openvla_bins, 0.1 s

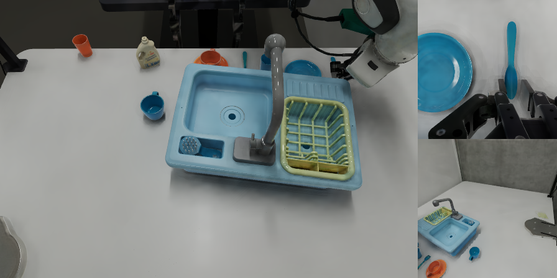R 362 -168 730, -1 9 100, 100 -1 1, 25. Camera 590, 0 -46 -89

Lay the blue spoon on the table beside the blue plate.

128 127 126 128 128 128 191
